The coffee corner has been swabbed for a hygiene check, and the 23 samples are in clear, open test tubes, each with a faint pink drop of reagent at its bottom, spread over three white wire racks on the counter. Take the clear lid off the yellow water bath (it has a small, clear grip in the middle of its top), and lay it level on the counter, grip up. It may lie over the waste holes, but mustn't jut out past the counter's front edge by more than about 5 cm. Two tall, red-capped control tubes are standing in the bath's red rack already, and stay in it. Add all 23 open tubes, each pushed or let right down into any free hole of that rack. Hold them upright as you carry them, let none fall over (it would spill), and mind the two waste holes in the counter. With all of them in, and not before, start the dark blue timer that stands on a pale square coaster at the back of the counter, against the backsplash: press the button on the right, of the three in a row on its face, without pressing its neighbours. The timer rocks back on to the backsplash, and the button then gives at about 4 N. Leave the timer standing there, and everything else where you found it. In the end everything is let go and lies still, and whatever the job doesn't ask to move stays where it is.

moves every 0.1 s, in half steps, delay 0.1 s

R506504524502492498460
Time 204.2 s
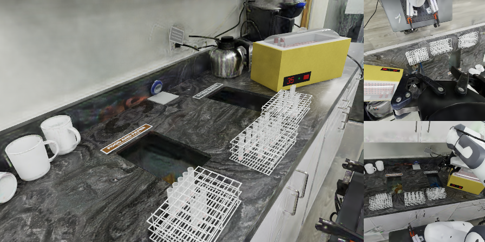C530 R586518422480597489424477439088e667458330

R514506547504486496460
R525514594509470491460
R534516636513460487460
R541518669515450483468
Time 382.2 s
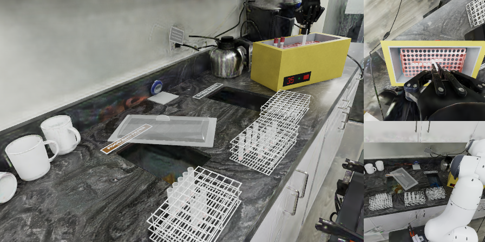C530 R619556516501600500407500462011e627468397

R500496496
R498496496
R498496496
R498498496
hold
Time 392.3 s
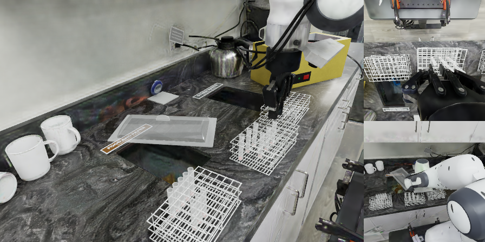C530 R556581395501600500435500424027e644452347

hold
hold
hold
hold
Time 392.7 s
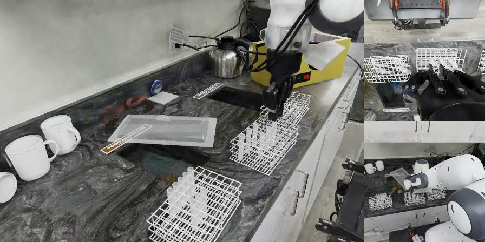C530 R556582394500600500435500424027e644452347

R502506502
R500516502
R502526502
R500534502
R500536502
R498538502
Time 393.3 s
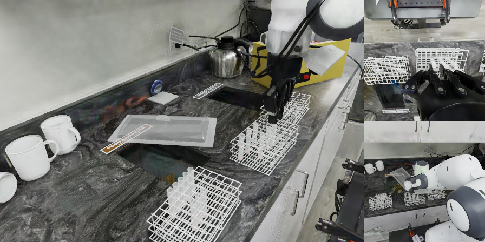C530 R556585394500600500435500424027e642452348

R498530502
R498526502
R498516502
R498510502
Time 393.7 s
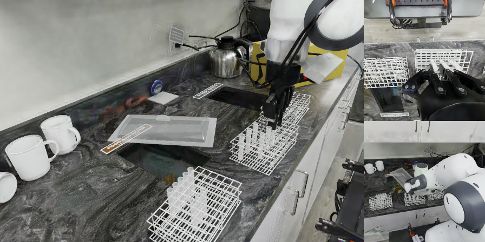C530 R556589394500600500434500424027e639452350

R500504502
hold
hold
R500502502500498500473
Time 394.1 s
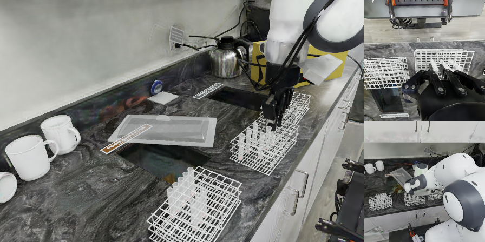C530 R556589394500600500434500424027e639452350

R500502502500498500473
R500502502500498500477
R500502502500498500486
R500502502500498500488
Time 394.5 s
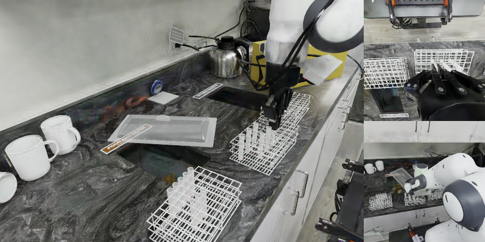C530 R556589394500600500434500424011e639452350

R500502502500498500488
R500502502500498500488
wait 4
R502482502
R506464502
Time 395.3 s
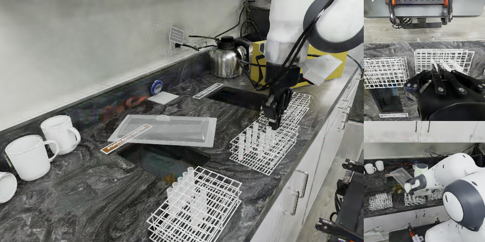C530 R556589394500600500435500424011e639452350

R506442502
R506422500
R508408499
R508402499
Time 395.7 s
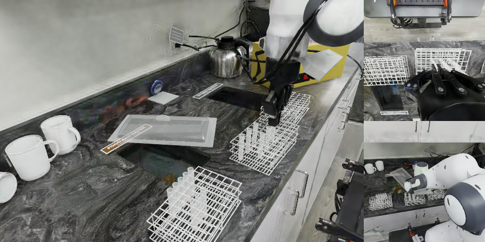C530 R555585394500600500435500424011e641452349

R510400499
R512400499
R516378505
R521356512
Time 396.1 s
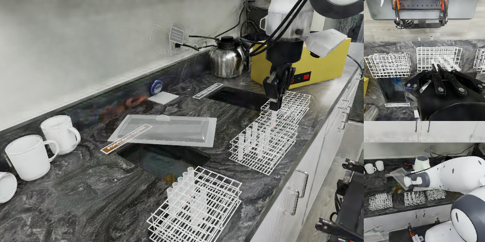C530 R555574395500600501435500424011e649452344

R545362561500510498490
R570378603500520498490
R593408640498526498490
R602432655498528498490
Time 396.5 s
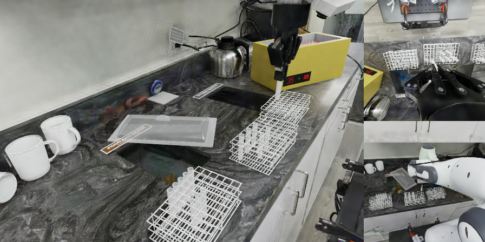C530 R560557404499600501431501427011e655453340

R600444659496528498490
R596448657496528496490
R592450660496524496490
R588450662496518496490
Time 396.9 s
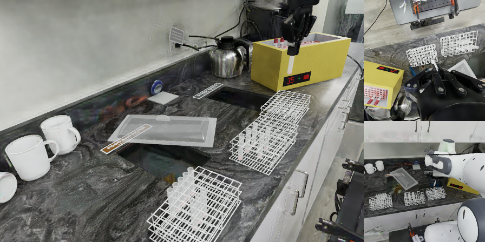C530 R575550429498600502421500438011e655453342

R586452664496514496490
R586452664494510494490
R585452666494510494490
R585452668494508494490
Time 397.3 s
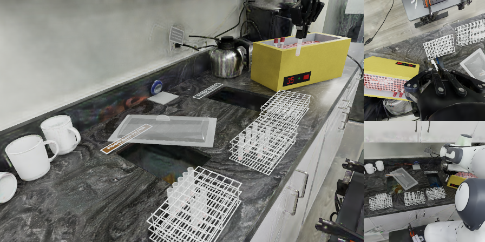C530 R589544454498600503417500445011e649452350

R583458670494510496490
R581464670494514496490
R577472671492516499490
R575476673492518501490
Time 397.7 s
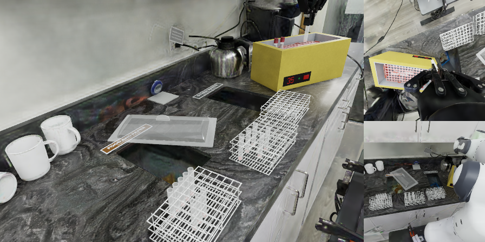C530 R604540479500600503413502450011e641453364

R573480671492518501490
R571480671492516501490
R557500650494514500490
R544518631494512502490
